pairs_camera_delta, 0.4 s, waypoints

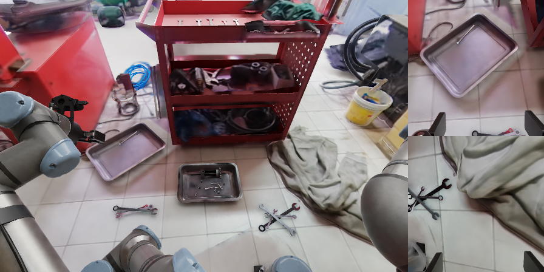R 684 222 747, -39 64 66, 92 25 30, 88. L -400 22 709, -2 25 97, 100 -2 3, 88. Camera 959, 1 -69 -73

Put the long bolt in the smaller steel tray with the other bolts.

R: position x=+0 y=+0 z=+0 rotation rx=-0.1 ry=+0.0 rz=+0.0 | L: position x=-75 y=-62 z=+104 rotation rx=-9.4 ry=+5.7 rz=+8.8
